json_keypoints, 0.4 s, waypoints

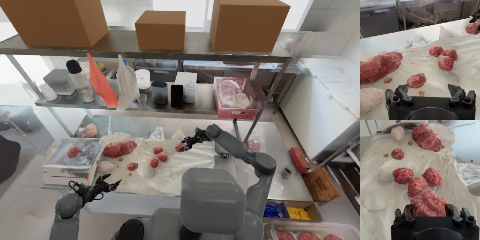R 587 60 130, 3 72 -69, 100 -4 0, 60. L 302 439 192, 76 -33 -56, -40 -92 -1, 83. Camera -116 35 1145, 70 2 -72, 5 -100 1
{"right": {"points": [583.9, -26.5, 213.6, 547.2, 61.5, 130.5, 626.7, 58.4, 130.3]}, "left": {"points": [211.4, 478.7, 260.0, 281.7, 392.3, 191.9, 323.0, 486.5, 192.7]}}

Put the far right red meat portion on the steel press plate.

{"right": {"points": [546.1, -182.4, 168.1, 532.1, -82.0, 95.2, 598.7, -99.6, 90.9]}, "left": {"points": [211.4, 478.6, 260.0, 281.5, 391.9, 191.9, 323.2, 487.0, 192.7]}}
